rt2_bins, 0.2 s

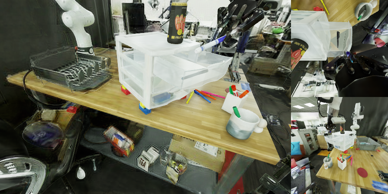R 494 95 362, -4 50 -86, -99 -12 -2, 15. Camera 189 539 450, 73 -40 -56, -47 -88 2

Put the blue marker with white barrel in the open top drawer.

0 138 133 110 128 129 129 254
